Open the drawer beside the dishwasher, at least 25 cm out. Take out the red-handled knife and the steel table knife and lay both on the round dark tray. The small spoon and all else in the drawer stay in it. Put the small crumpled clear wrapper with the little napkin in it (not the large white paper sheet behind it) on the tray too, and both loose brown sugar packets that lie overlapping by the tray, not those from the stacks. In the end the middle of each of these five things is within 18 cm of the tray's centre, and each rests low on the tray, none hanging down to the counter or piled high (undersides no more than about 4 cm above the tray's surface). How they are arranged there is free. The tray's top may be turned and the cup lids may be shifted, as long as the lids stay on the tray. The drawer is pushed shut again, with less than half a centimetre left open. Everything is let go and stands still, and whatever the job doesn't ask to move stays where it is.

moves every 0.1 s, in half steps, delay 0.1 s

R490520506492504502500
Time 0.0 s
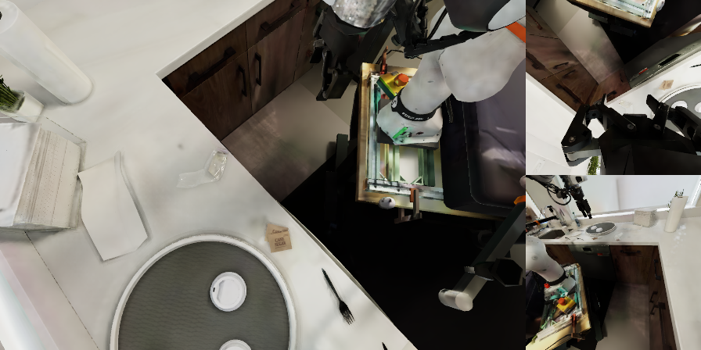C573 R525615334487599501511502401087e651548361

R480538510486508504500
R465562516476512507500
R459578521469516507500
R459580521467514508500
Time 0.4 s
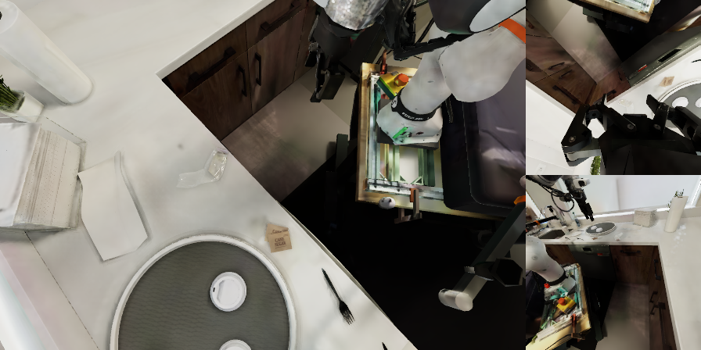C573 R522620335485599495506496400087e650548362

R458582523466514509500
R457580522467514511500
R457580522467514511500
R456582520467514511500
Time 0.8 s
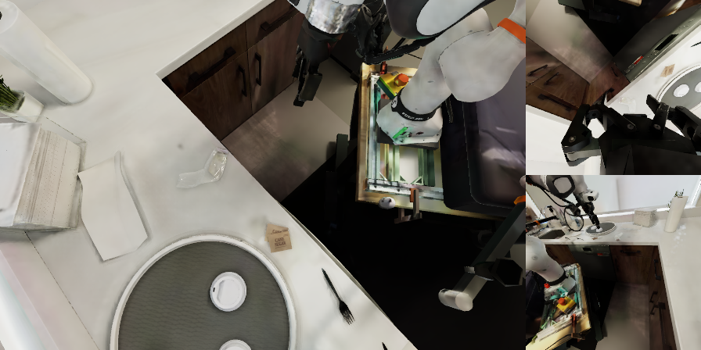C573 R515633339480596481498480402087e646546364

R455582518467514511500
R455582518467514511500
R453584519467514511500
R451584523468516513500
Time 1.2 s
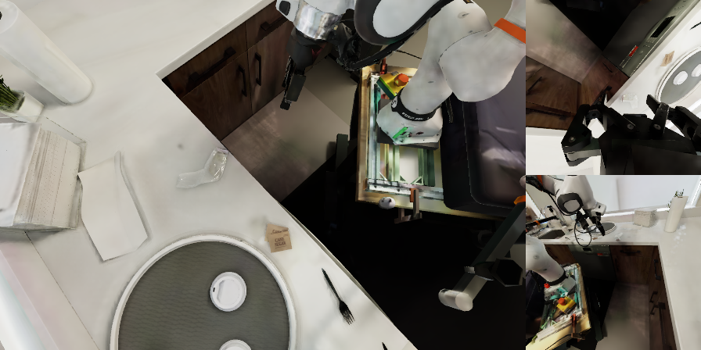C573 R508646342472589464490460409087e636544368

R451584523470516512500
R450586526471516511500
R448588527471514511500
R445584529474514511500
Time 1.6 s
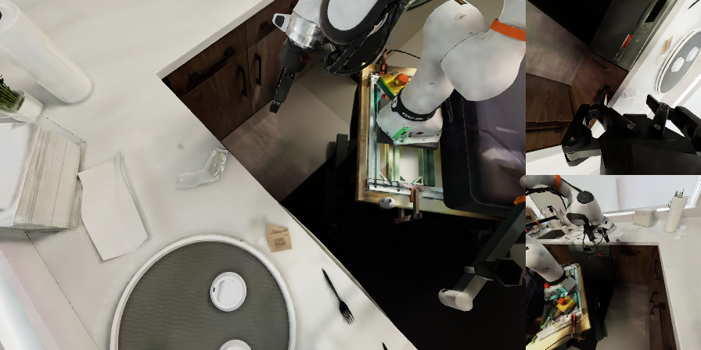C573 R504657345465581453485446417087e624542372

R437582531474516511500
R433582532474516511500
R432582530474514511500
R428584532472514512500
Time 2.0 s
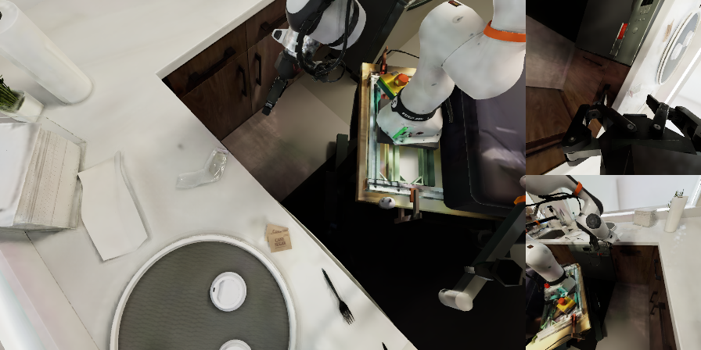C573 R498669348457571444480432429087e608542371

R427586533473514514500
R429588534475514513500
R429592534475516513500
R429594529472516512500
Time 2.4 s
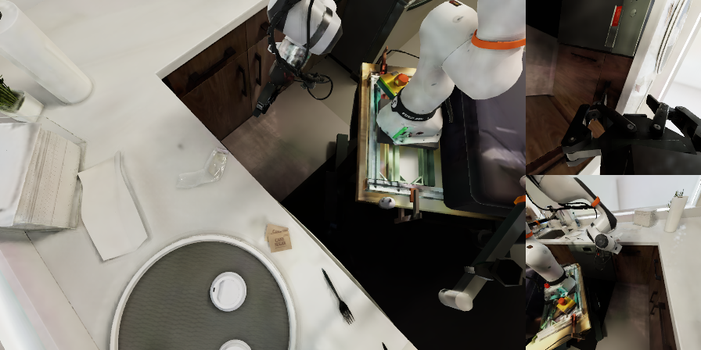C573 R490681351448557437479419445087e585548363

R431592528472516512500
R429594522472516512475
R428594516471516511475
R431590509472514512478
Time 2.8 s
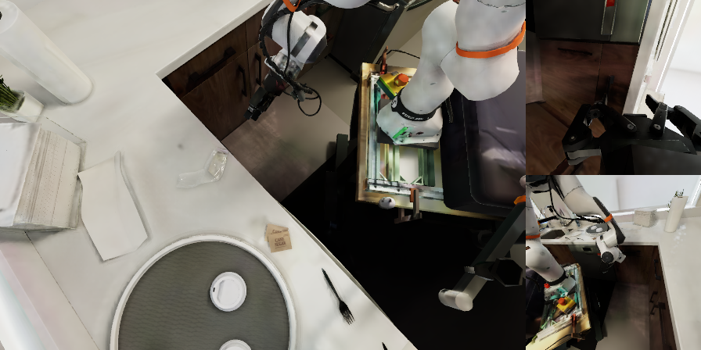C573 R483692354440546434478412459079e568557360

R446568507480510510488
R452558506484508508480
R455546504485508509482
R454534502485508509485
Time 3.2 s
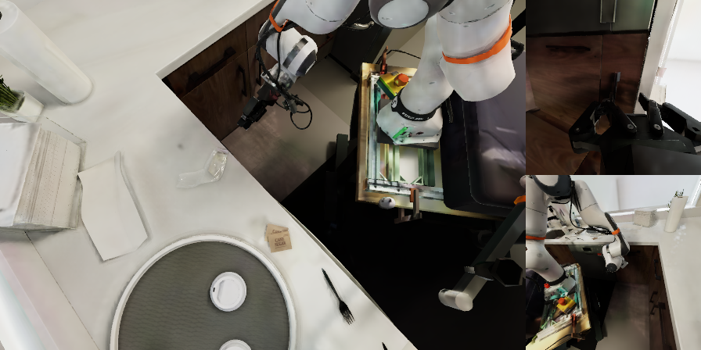C573 R477703354435536433479407471050e554571360

R460532503485508509495
R465528505488508507500
R470522504490508506500
R474518504490506506493
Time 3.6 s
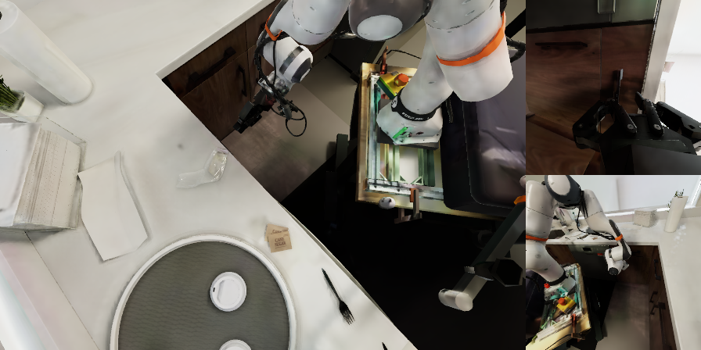C573 R473708354432531433480405477045e549577361

R476514503490506506493
R476512503490506506494
R476514503491506505500
R479510504493506504500
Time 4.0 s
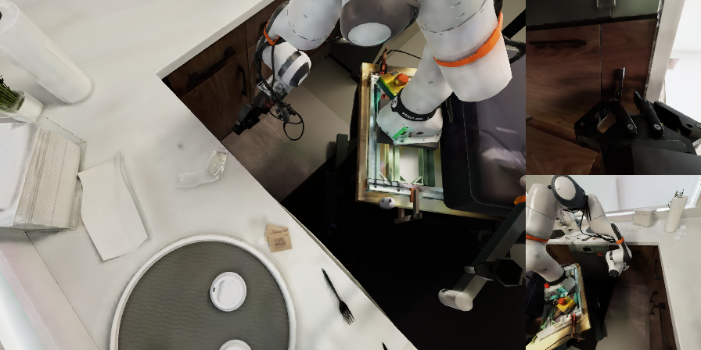C573 R471710353431528433481404480038e546581361

R482504504493504504500
R484500505496504505500
R487496506496504505500
R488496507
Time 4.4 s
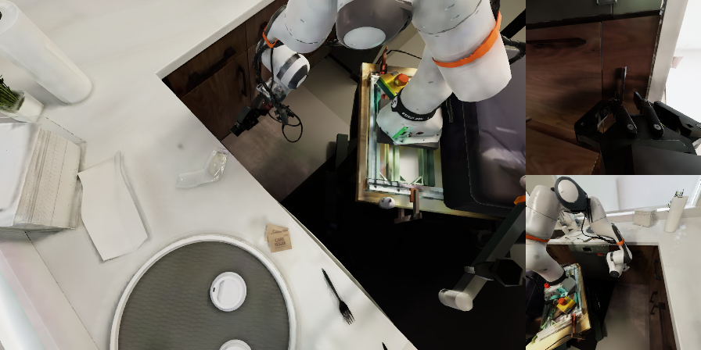C573 R470712353430526434481404482038e545583362

R489496505
R491496505
R495498503
hold
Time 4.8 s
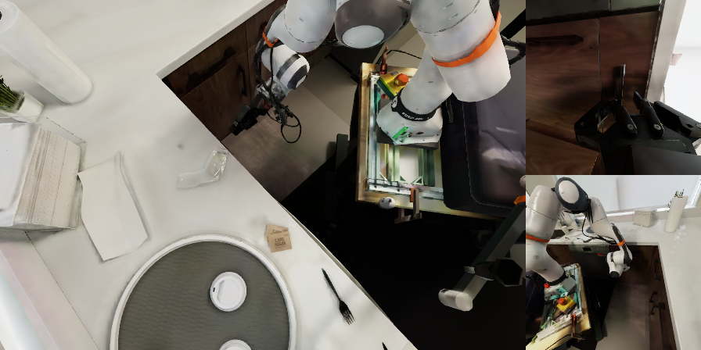C573 R469711354429524434482403484038e545583363

hold
hold
hold
hold
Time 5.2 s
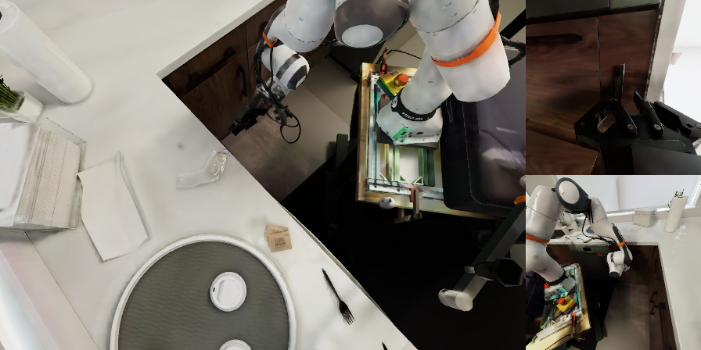C573 R469711354428524434482403484038e545583363

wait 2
R490508487
R477516474
R466520464
R462526460502498496500
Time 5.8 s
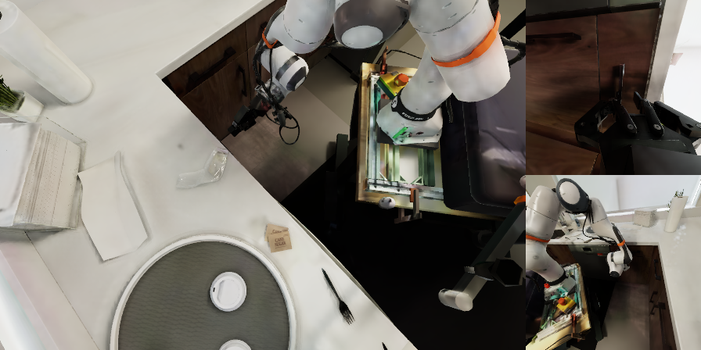C573 R467711352428523434483403485038e544584363

R460528461504498495500
R459526464504498495500
R460524466504498495500
R461526467503500493500
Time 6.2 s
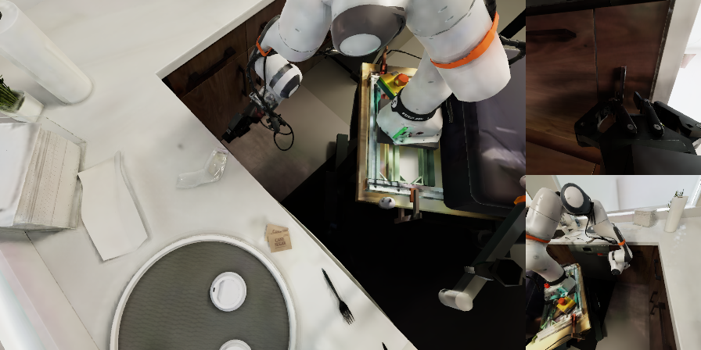C573 R461713346428522434485402484038e543587361

R463524471503500493500
R467522473502500492500
R478518483500500493500
R486516492500500493500
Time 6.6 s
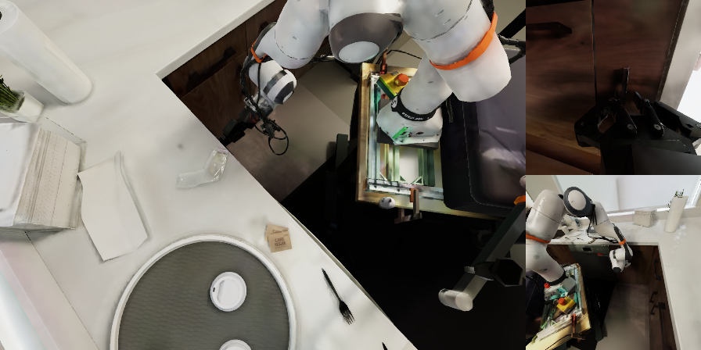C573 R457715342428522434486402483038e542589359

R492514498500500493500
R496512500501502490500
R496510500499502491462
R496508500499502491462
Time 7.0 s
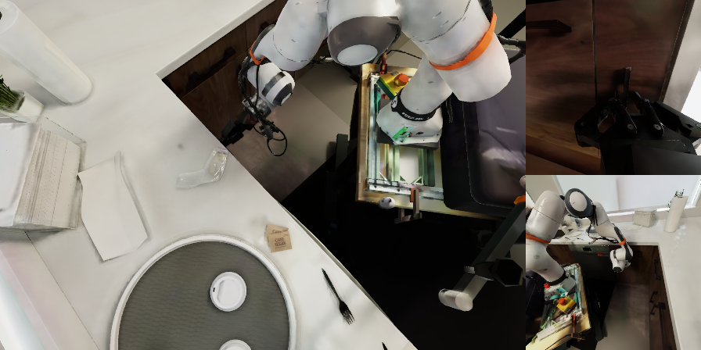C573 R456716341429522433485402483036e542590359

R496506498500500493465
R498504497501500495475
R500502496501500497485
R501498497502500499487
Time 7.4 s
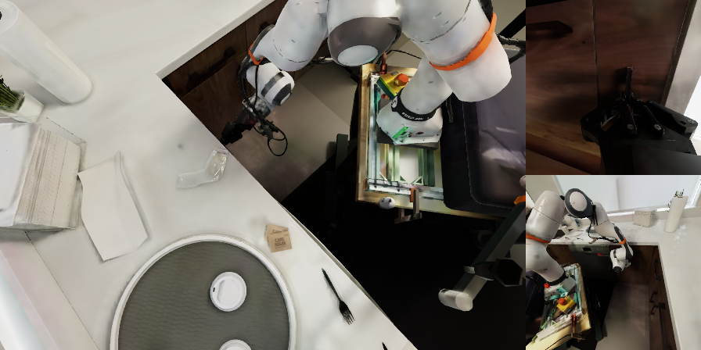C573 R456717342429524434483403484013e542590359

R501498497502500499487
R501498497502500499487
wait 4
R516498511
R533498527
R551498546
R571498562
R591498580
R604498594
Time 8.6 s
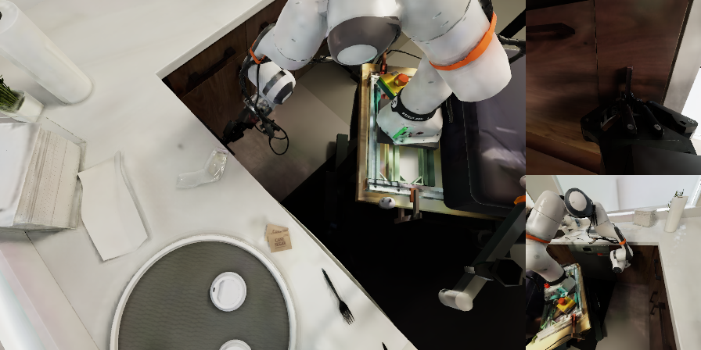C573 R459717345429524434482403484013e542590360

R604498594
R604496594
R601496593
R596496589
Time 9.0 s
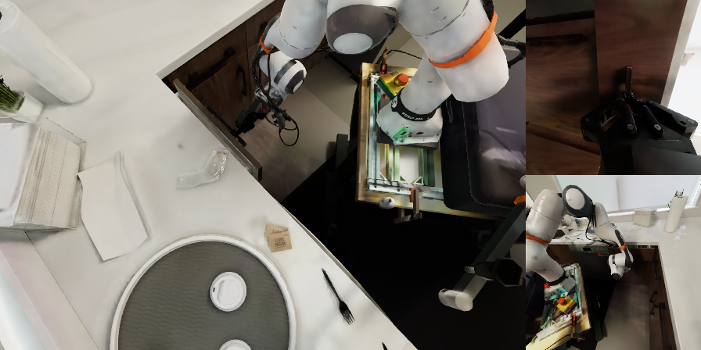C573 R471717355429524433482403484013e542588366

R596496589
R597496590
R595496587
R596496589
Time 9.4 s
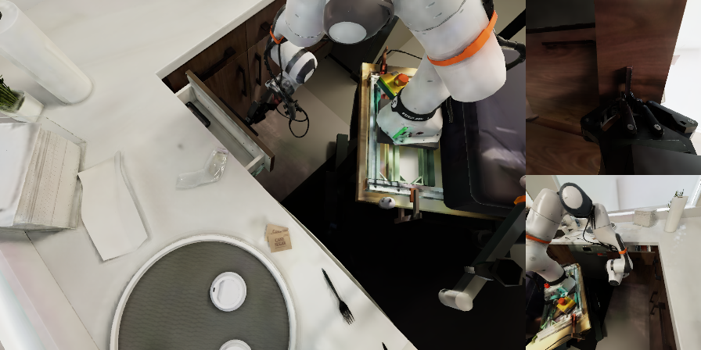C573 R480717364430524433482403484013e543588371

R596496589
R594496588
R594496588
R594496588
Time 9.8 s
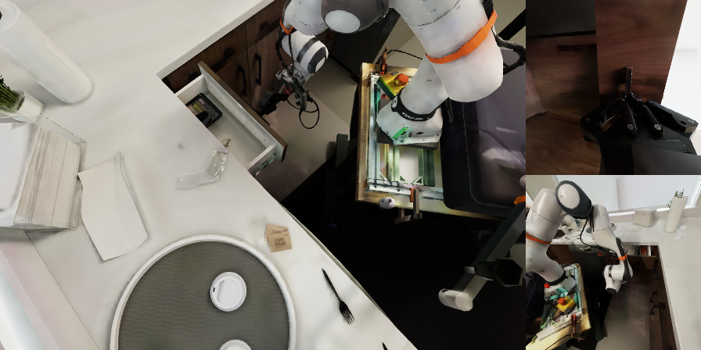C573 R492717375430525433481403484013e544588378

R592496585
R592496585
R592496585
R589494584
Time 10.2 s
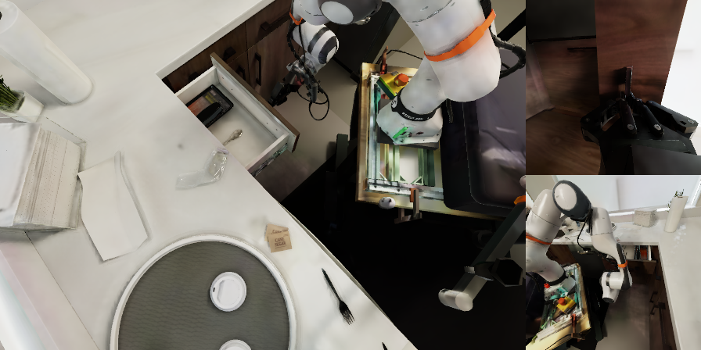C573 R501717384430525433481403484013e545589384

R589494584
R590494586
R585494582
R566494563
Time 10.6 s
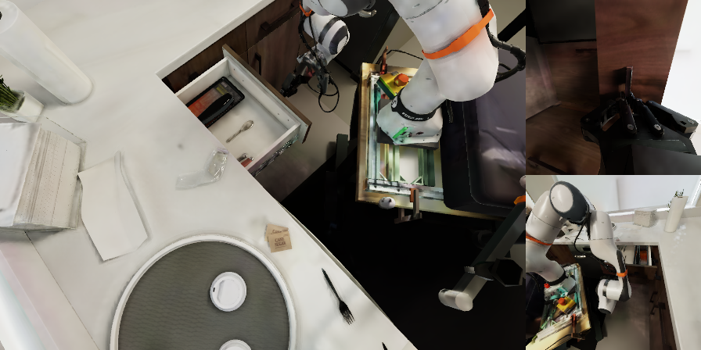C573 R514717395430526434481403483013e547591392

R557494554
R548494548
R545494543
R541494540
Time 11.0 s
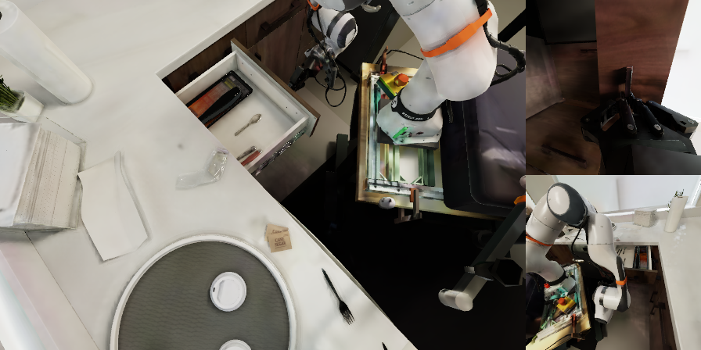C573 R519717400429526434480403483013e548592396

R540494539
R535494535
R533494534
R530494531
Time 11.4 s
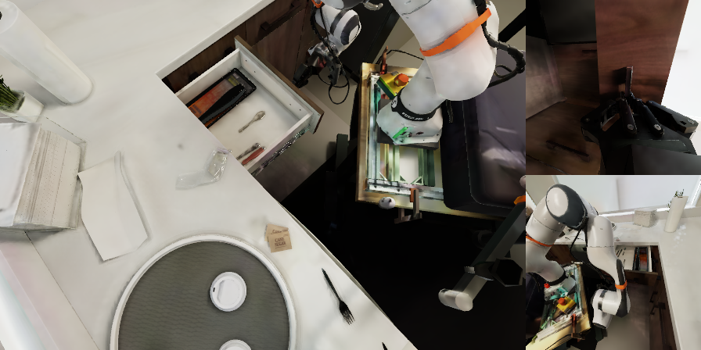C573 R523717403429526434480403483013e549593399

R530494531
R530494531
R528494527
R525494525
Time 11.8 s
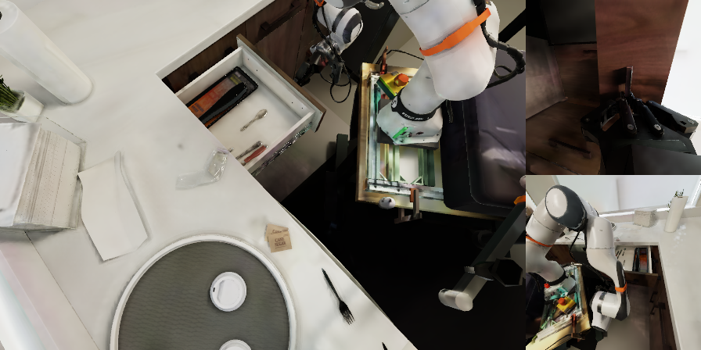C573 R525717405429526434480403483013e550594400

R521494522
R519494519
R516494518
R516494518
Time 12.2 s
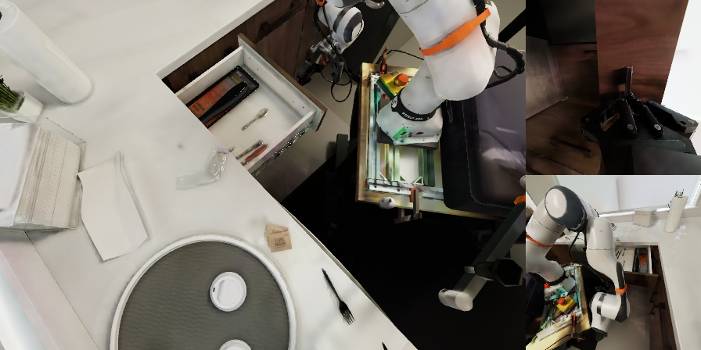C573 R526717406429526434480403483013e550594401

R515494517
R511494514
R505494509
R499494503
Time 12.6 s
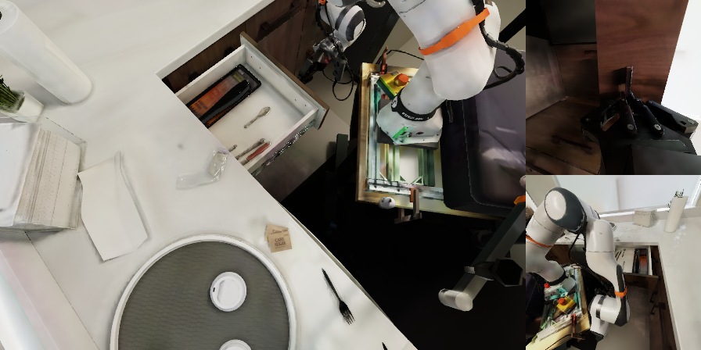C573 R528717408429525434481403483013e551595403

R493494497
R491494494
R491494494
R491494494
R491494494
R491494494
R491494494
R491494494
R491494494498498501519
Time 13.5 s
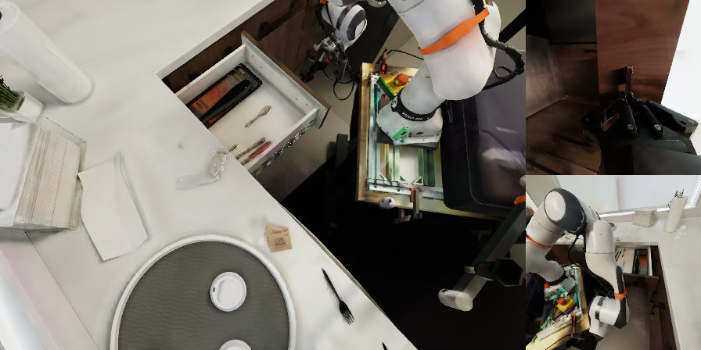C573 R529717409429525434482403483013e551595404

R491494494498498501519
R492494495498500501519
R500502496499500498511
R508506498
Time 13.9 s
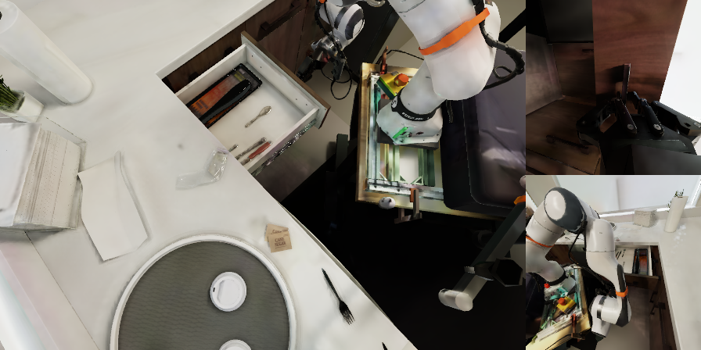C573 R526715408429524433484403482031e551595403

R510508496
R510508496
R510508496
R509508499
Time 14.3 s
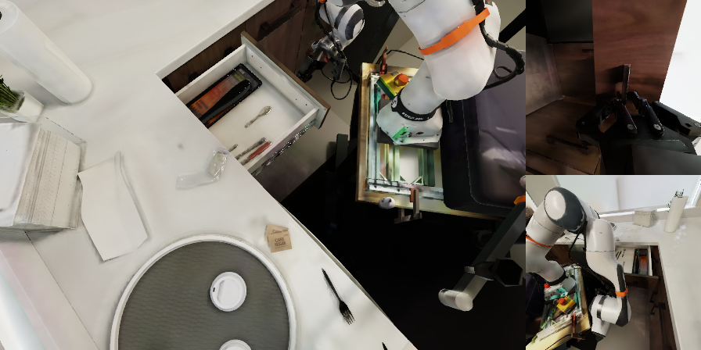C573 R527715408429524433484403483032e551595403

R505506501
R502506503
R500506504
R517500520502500499505
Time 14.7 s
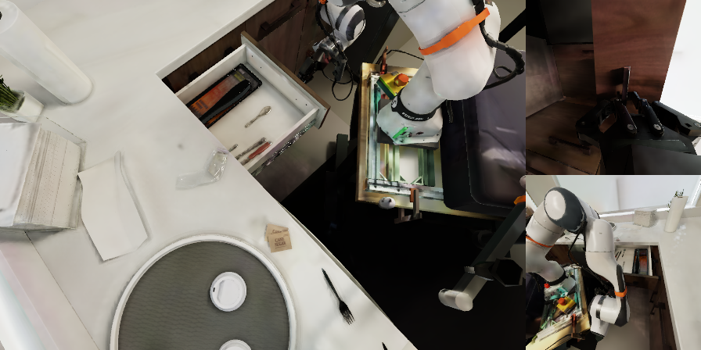C573 R527716408429524434483403484032e551595403

R534494536
R550474547505494501508
R562454556510488501505
R546426540521476504500
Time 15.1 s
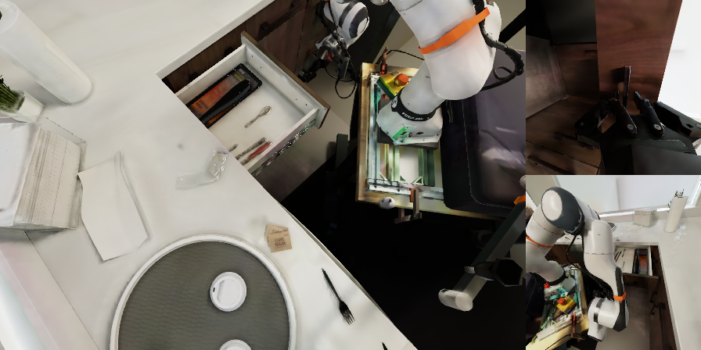C573 R533715413430527434480404482042e553593405

R523400519530466507500
R502382496537460508500
R493378481542456507500
R486384466544456506500
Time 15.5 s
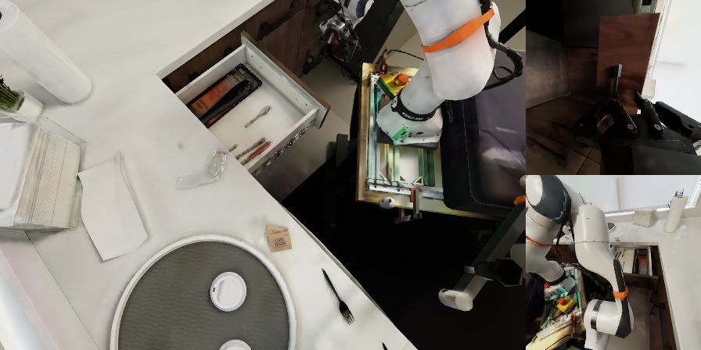C573 R536703418440536429485407466042e556582400

R487388459545456508500
R483404449543458509500
R480414444543458509500
R473430432541460510500
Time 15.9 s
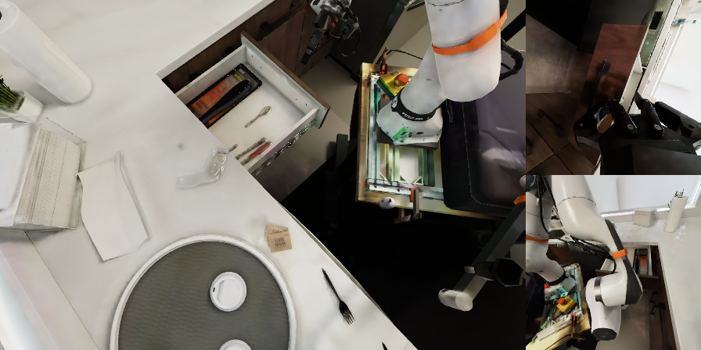C573 R533691414453549427493415448042e562568387

R466442425541458510500
R458458416538460509500
R450466411536460509500
R464474430526472508500
